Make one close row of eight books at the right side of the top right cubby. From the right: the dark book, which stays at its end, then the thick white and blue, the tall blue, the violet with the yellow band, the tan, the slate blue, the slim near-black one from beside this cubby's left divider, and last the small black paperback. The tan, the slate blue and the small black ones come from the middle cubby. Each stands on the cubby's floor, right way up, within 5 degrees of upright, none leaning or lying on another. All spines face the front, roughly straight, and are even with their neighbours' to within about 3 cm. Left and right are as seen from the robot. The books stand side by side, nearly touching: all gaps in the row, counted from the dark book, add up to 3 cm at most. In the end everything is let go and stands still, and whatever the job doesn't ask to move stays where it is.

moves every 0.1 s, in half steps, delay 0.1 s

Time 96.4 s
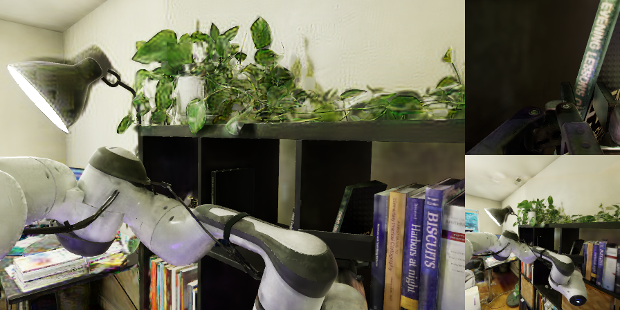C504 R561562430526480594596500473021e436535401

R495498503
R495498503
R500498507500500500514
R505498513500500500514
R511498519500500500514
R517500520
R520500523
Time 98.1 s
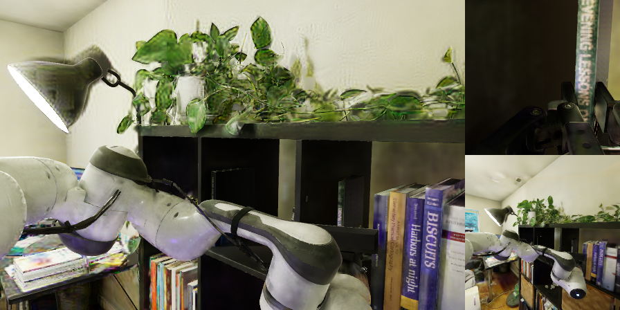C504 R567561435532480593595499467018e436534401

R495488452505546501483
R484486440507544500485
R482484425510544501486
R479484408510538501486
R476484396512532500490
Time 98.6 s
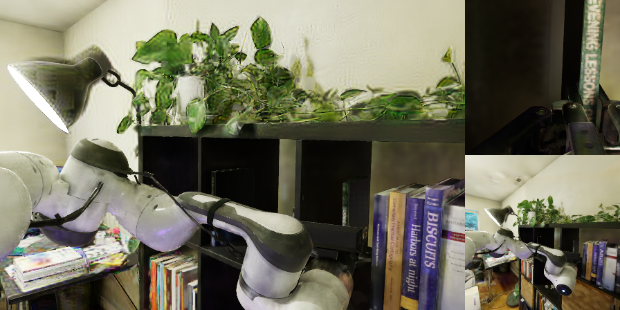C504 R568561429551483584585496448014e426531404

R472484389512526500490
R470484385512524497490
R467484387512522497490
R466484386512522497490
R465484396511518498490
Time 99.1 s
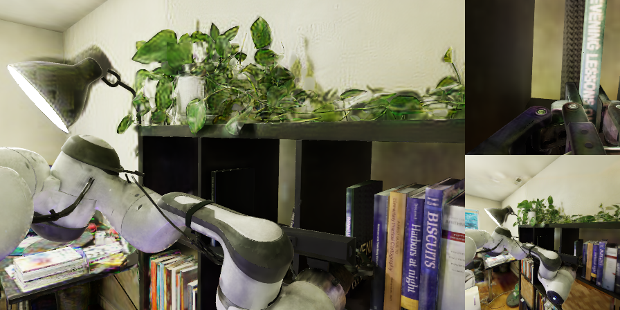C504 R565561413561483578578495438014e421529405

R468486405511516498490
R476488424511514498490
R486490441513510499490e517456502
R496494454513508499490e528458500
R505496458513508499490
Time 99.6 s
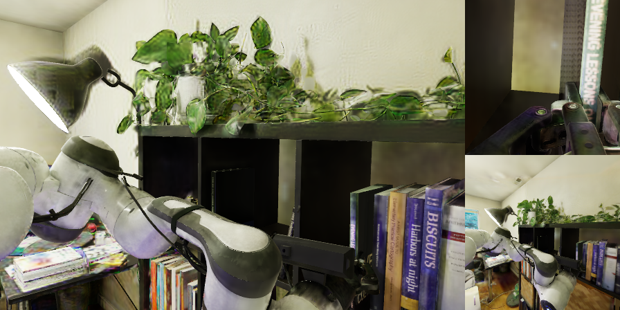C504 R563561401565484575575493434014e421530404

R514500457513508499490
R519502457513508499490
R515502466514508501490
R510502473513506502490
R507502480513506502516
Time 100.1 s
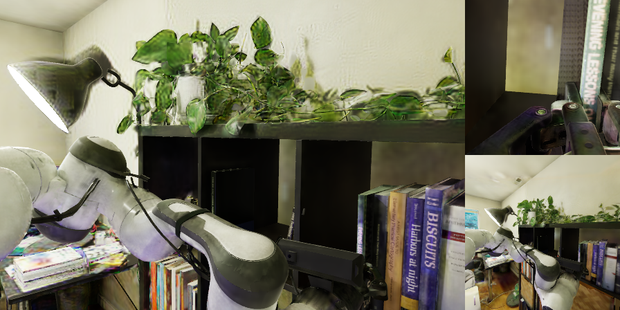C504 R565561397565483574574493433014e425530404

R503502482512506500516
R502502483510506501516
R503502485510506501509
R501494490512506500500
R500486496511504498500
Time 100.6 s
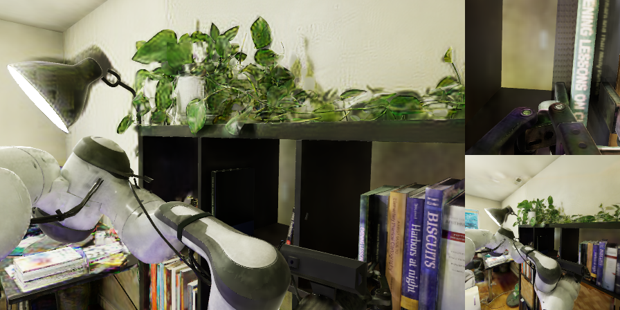C504 R566563394566483573574495432030e426529404

R500500500500500500500
R500500500500500500500
R499506498
R497510499
R498510501
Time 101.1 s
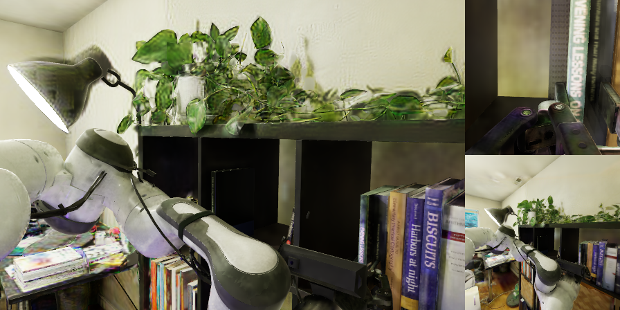C504 R566562394567480571572497431030e428526404

R498508501
R498508501
R498506501
R496506505497502502470
R495506507499504503470
R495506507499504503470
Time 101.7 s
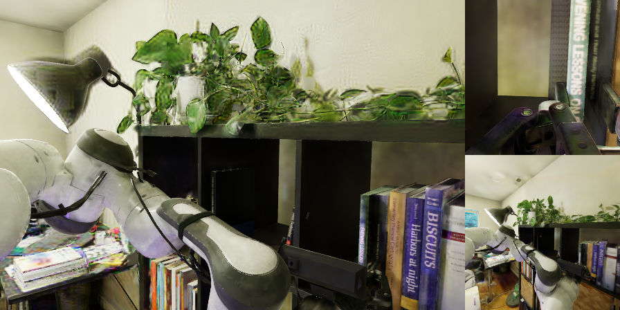C504 R566562394567480572573497431022e428526404

R498506501499506503486
R501506497499508503486
R502506496499512503486
R501506495499514503490
R501506495499514503490
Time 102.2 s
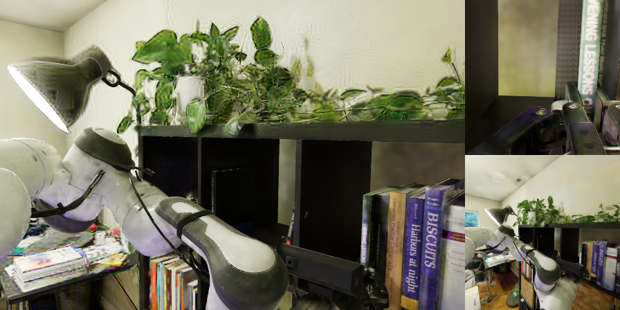C504 R566562395568480570572497430014e427525404

R501506495499510503490
R500504493499506503490
R500504493498504501516
R500504493498504501516
R500504493498504501516
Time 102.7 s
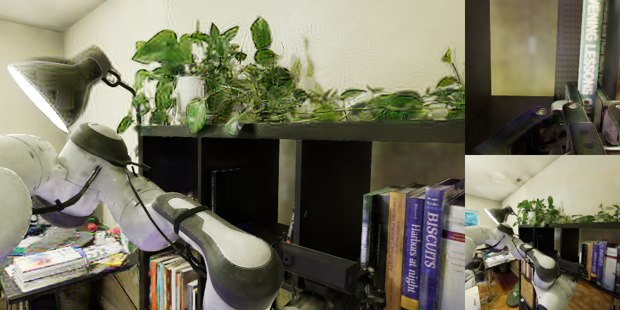C504 R566562395571481568569498427017e425523405

R498502497500502500509
R495494503
R496490505
R496490505
R498490504
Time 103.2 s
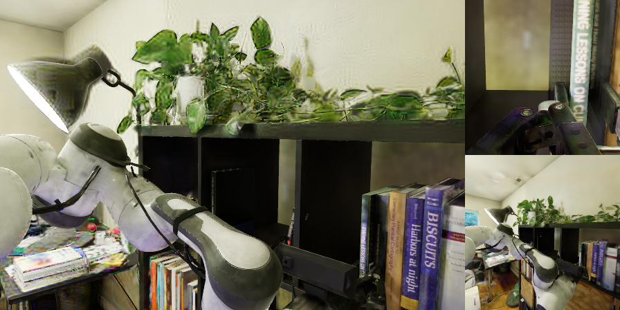C504 R566564394573482566567498426030e424523405

R498490501
R500490500
R502490499
R490500490
R478508483502496499500
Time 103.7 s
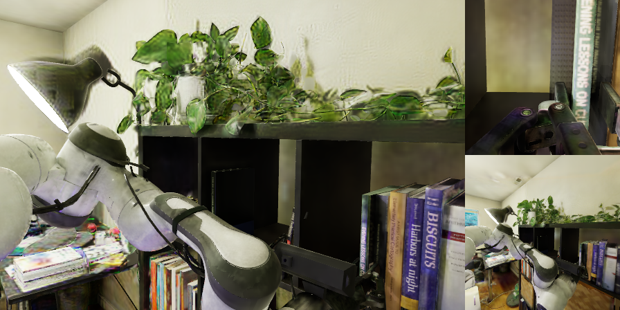C504 R566563394572481566567498426030e424523405

R469518474
R464526470501494502500
R467528471502494503500
R472524475502494503500e511506498
R480522477502496503500e513504499
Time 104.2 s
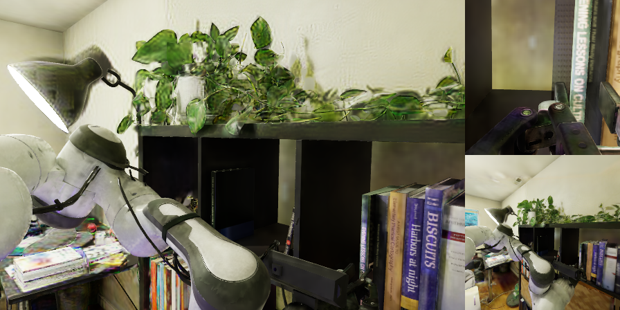C504 R560565390571480568569497427030e424524405

R488516484
R493514483
R493514483505498504500
R490514483505496504500
R489516481505496504500
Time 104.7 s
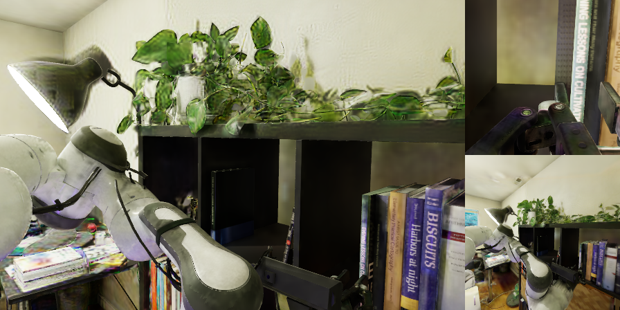C504 R557567388570481569570496428030e424524405

R492514482505498504500
R496512486505498504500
R501510490505498504500
R502510492505498504473e515498498
R502510492505498504473e515498498
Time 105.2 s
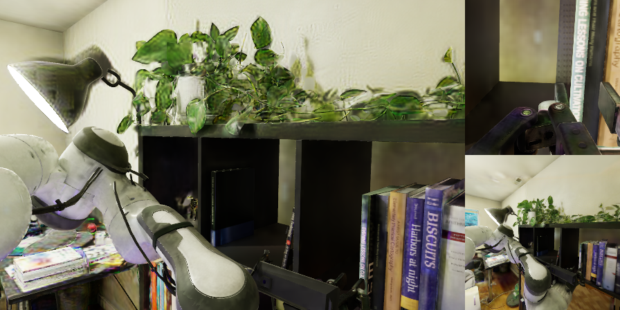C504 R556567387569481570570496429030e424525405

R502510492505500504473
R505508493505500504489
R505504497
R504502502
R505500504
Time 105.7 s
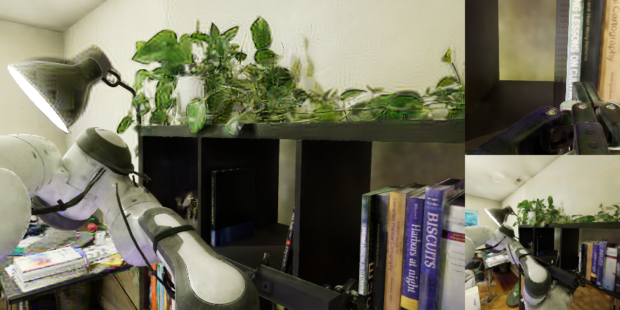C504 R556568385569481570571498429003e426525404

R503500505
hold
hold
hold
hold
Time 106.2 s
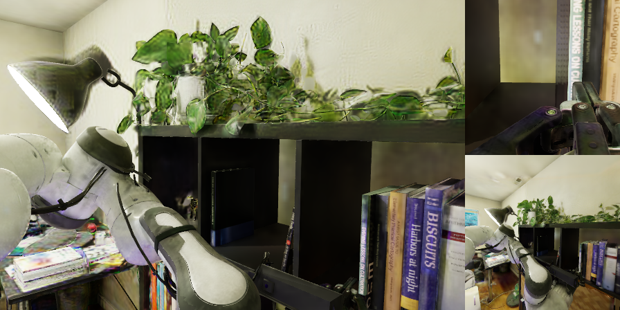C504 R556568386569480570571499429003e426524404

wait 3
R510504513
R520504526
R532504539
R544502548
R549500548
R551500544
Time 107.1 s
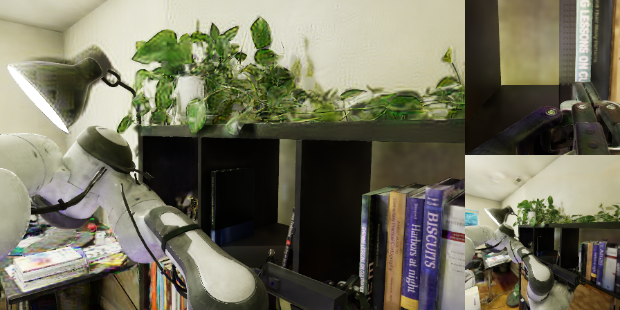C504 R559569391569479569571501429003e427524404

R550502538
R548504535494500501497
R536506526494500501497
R523506516493500500497
R501502497493500500500
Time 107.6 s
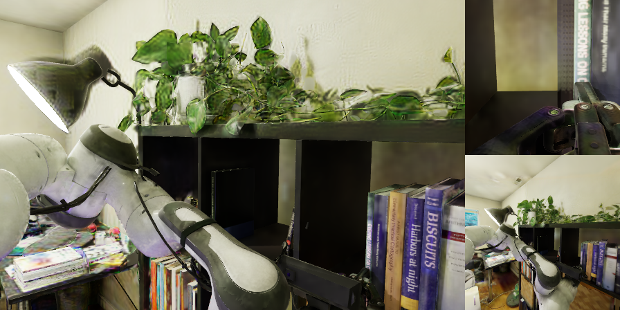C504 R566568397569478569571501429000e429523404

R484498484491500501500
R461492465493500500500
R439486447493500500500
R426484444
R417488453497498502530
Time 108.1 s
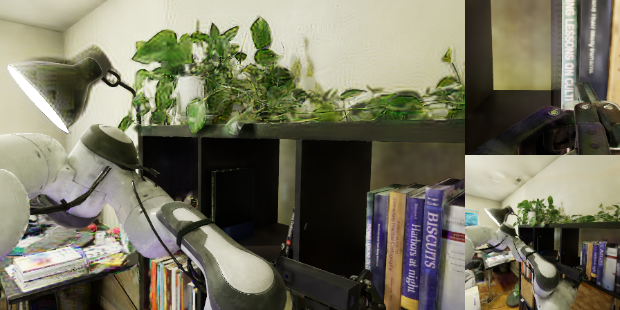C504 R564567392570479569570499429000e429523404

R417492465499498503530
R423492475500498500530
R432490482502498499516
R443488485
R455486487
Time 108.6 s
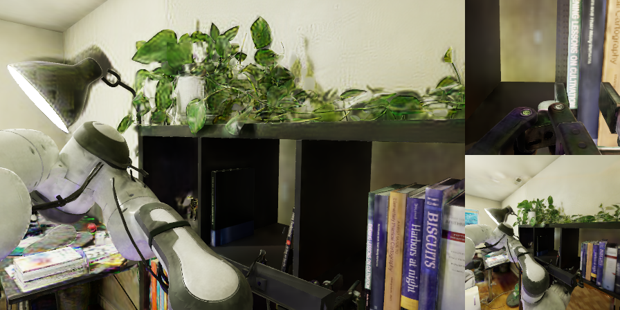C504 R553568385570481569570499429030e425522405

R462486487
R466484490
R466486490
R465486492
R464486491503498498500
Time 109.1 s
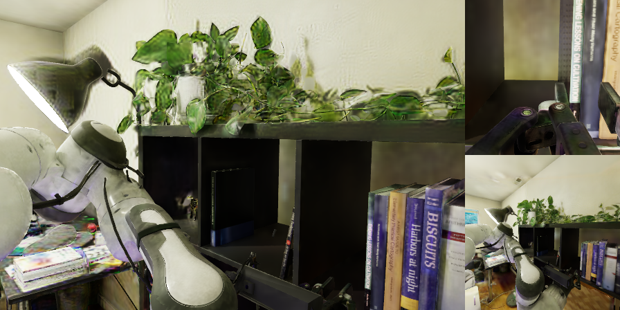C504 R549568383570481569570499429029e423521405

R468486493
R474484494
R480484498
R483484498
R484484500
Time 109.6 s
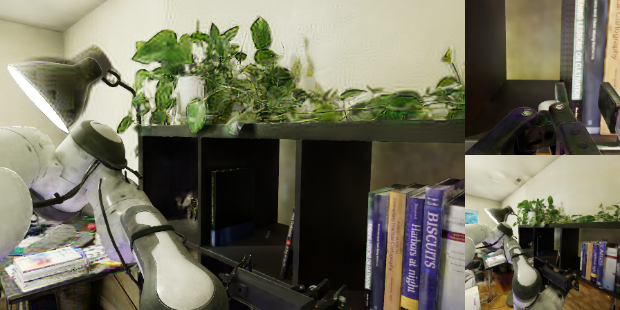C504 R547568382570481569570499429029e422521405

R483484498
R484488500
R488492500
R494496501
hold
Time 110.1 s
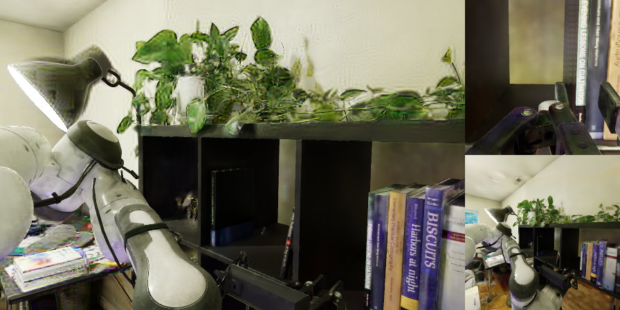C504 R544566382569479569571499429029e420521405

hold
R503500498
R503500498
R503502498
R503502498
R503502498
R503502498
R503502498
R504502500
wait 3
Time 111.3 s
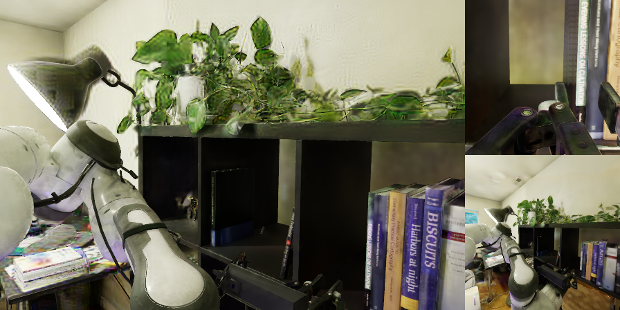C504 R544566382569479569571499429029e420521405

hold
hold
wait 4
R493508504e500492500
R476524519505502504500e502464499
R452544544508502507500e504424495
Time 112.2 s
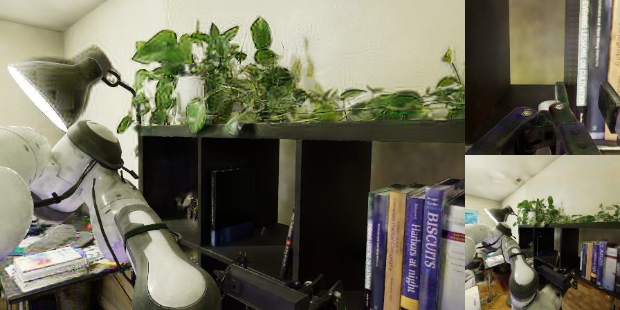C504 R544567382569479569571500429029e420520405

R424552576513502511500e506378487
R401540608519504510500e511334475
R388514630524504509500e516304460
R385484636526502508500e522296446
R398460619523502508500e523314440
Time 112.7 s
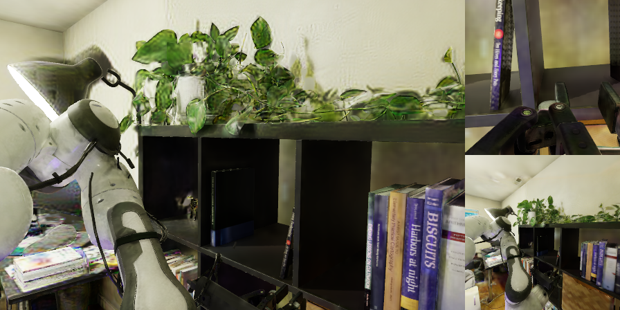C504 R529578400568478570573510433029e419507403

R424456581516502507500e523352445
R456466540507502505500e520400458
R476482510
R486498496
R488506495493498504500
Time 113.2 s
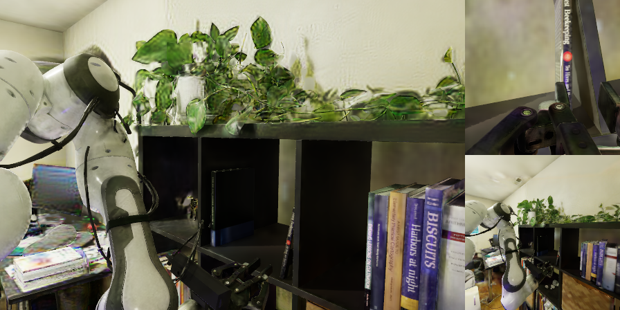C504 R518572413569471566572519433029e421487397

R487510501492496502500
R486508504492496502500
R489504502494498501500
R494498501
R497496499
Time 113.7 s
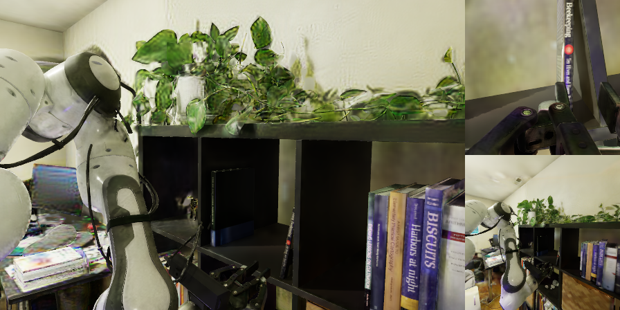C504 R517573413569474568573518434029e422486397

R500496500
hold
hold
hold
R503504501
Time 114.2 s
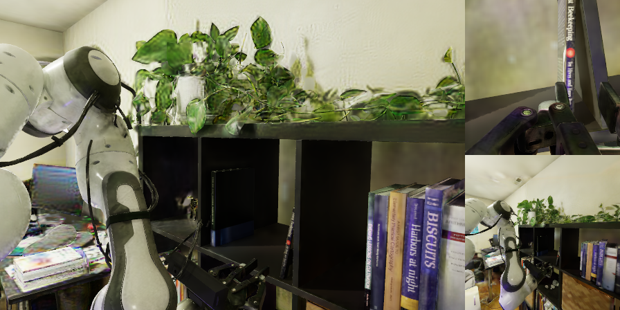C504 R517572413569474568572518433029e422484396

R501504502
R501504502
R501504502
R501504502
R512508514
R522510526500502500500
R540516549500504500500
R556518565500506500500e495528515
R565520571502508499500e496534516
R564518570501506497500
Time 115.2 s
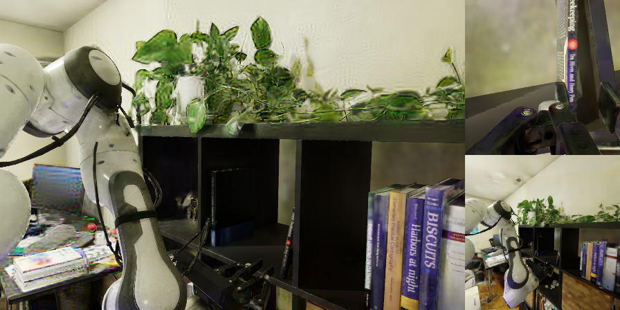C504 R521574418571476566570519431029e423484396

R548516551
R543518538500504496500
R539518528
R533518520e483552526
R531516521e478552526
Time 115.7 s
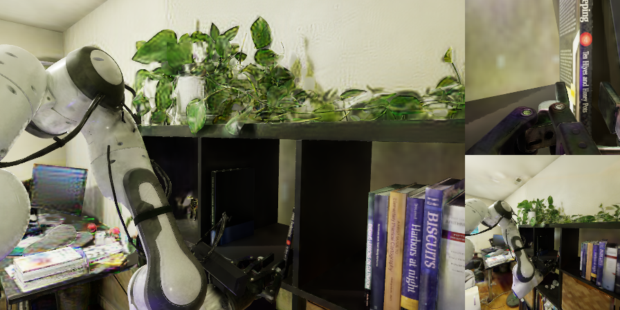C504 R528575427574476563568520429029e424484396

R529516522500502496500
R523514524
R518512522
R517512520
R517512518e472550523
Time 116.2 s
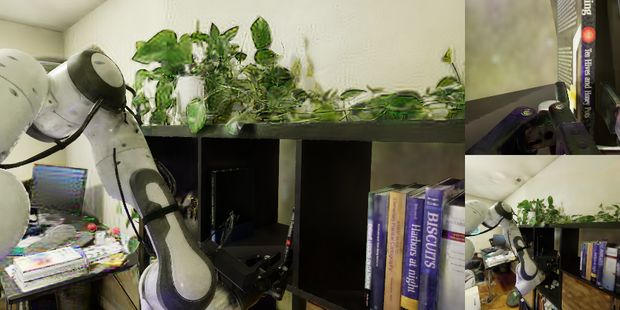C504 R532575431574476563567520428029e424486396

R519512517e470550524
R519512517501502495500
R514510515501502495500
R509510511
R504510507
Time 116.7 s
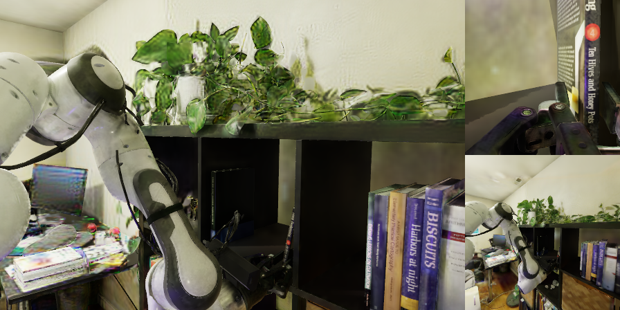C504 R535576433575477562566520427029e424487397

R503510505
R502510503
R502512503
R500514500
R501514495
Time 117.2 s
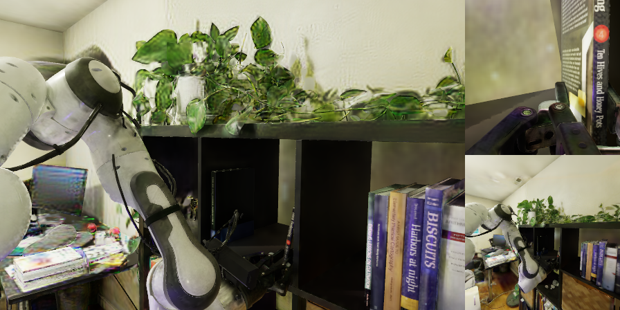C504 R535575434575474561566518427029e422490398

R504512491
R505506493
R503500494
R501496497
R501496497
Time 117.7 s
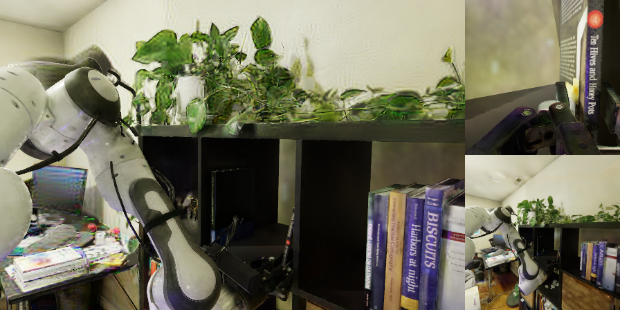C504 R535577434574475562567518428029e420493400

R499496498
R499496498
R499496498
R499496498
R499496498
R499496498
R499496498
R499496498
R499496498500500500470
R499496498500500500470
R499498498500500500471
R497500499500500500487
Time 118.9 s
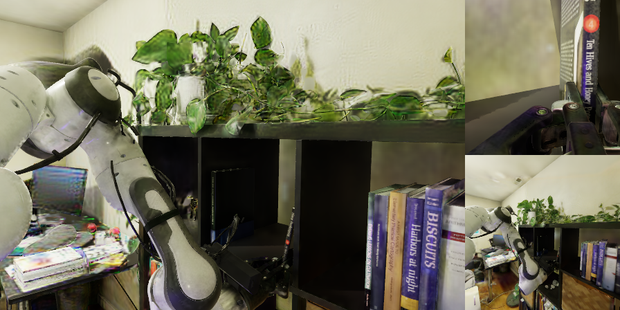C504 R536577434574474562566518428013e421493400

R497500499500500500487
R497500499498500501487
hold
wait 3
R495492499495496496490
R490484499493494492490
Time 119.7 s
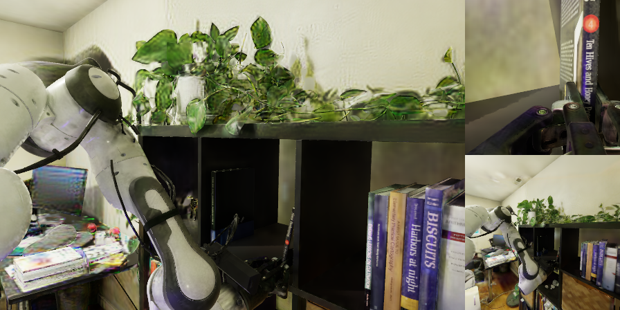C504 R535577433575474561566519427013e421492399

R481470499489490485490
R473454502488486479490
R472450504488484479490e452510505
R472454507490486483490e447514508
R478468510493488488490
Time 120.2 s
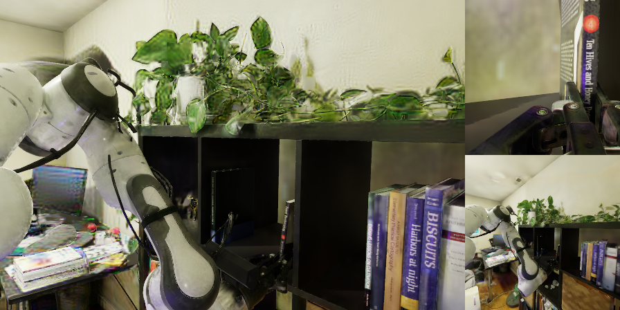C504 R533572431571472565570511429013e419492399

R483480515495488491490
R490488515498490492490
R496492514499492494490
R499492514499492494490
R499494514499492494490
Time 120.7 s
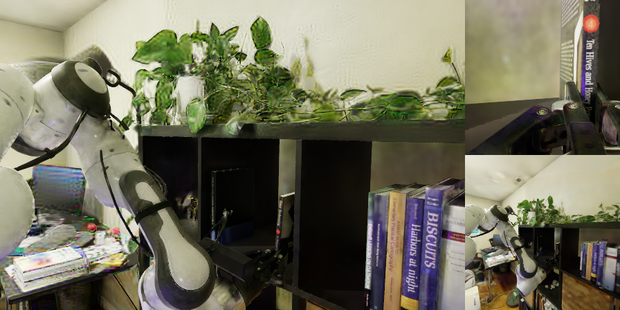C504 R531570431569472567571507430013e415491399

R499496514498492497490
R500500512498494497490
R499504510
R500506507
R502506503
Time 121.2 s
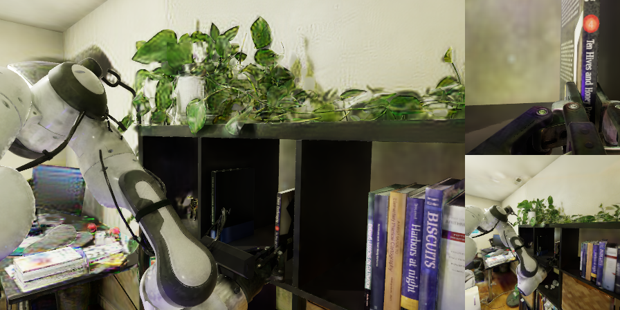C504 R530569433566471569573505432013e414492400

R504504500
R505500497
R505496497
R504496495
R504496495
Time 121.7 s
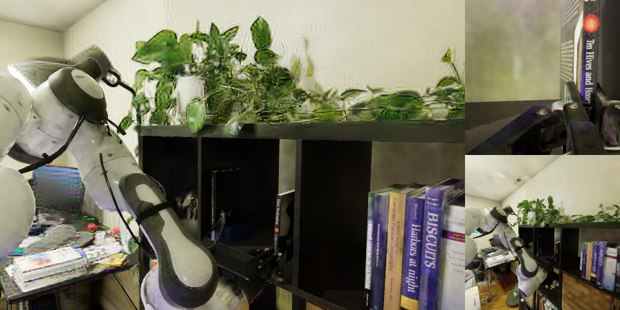C504 R530570434565471570574505433013e413494400

R502496496
R502498496
R502498496
R502498496
R502498496
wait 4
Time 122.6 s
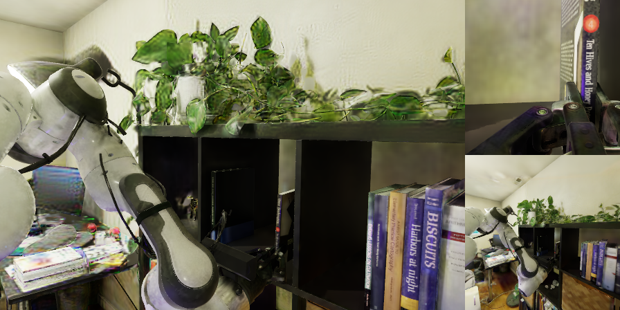C504 R531569433565471570574505433013e413495400

hold
R486496487
R472492475501502497490
R451484455501504495490
R430478439502504492490
R417476433500504493490
R410472432500504493490
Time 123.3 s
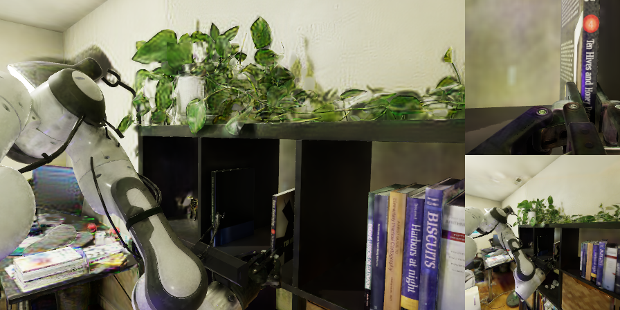C504 R527569428566467567572504431013e412495400

R409470430500504493490
R410468429500504493490
R432472447
R456476436498502497490
R478478423
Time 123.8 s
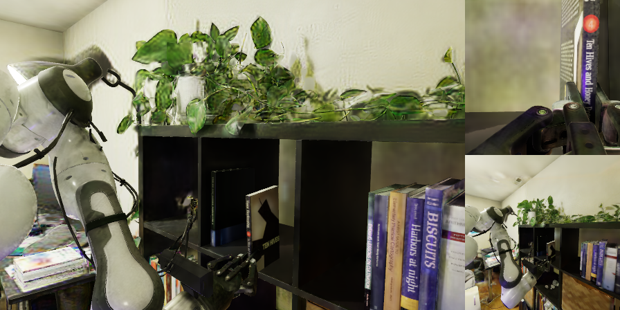C504 R513566416566464565571501429013e406493399

R490480415501502497490
R514490413
R535500417497498499490
R554508422
R546510443495494499490
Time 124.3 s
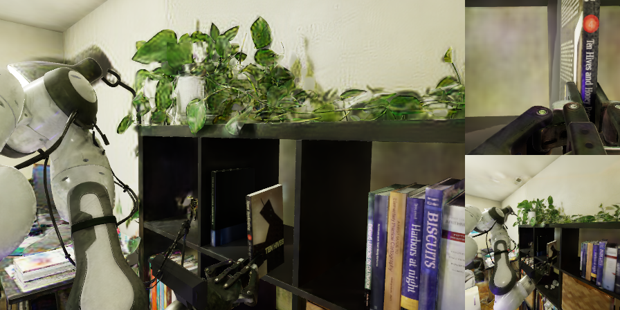C504 R515563402568462562568502427013e409494400

R550516448491492501490
R553520453491490501490
R561520450490490503490
R551520464490490503490
R561522465490490503490
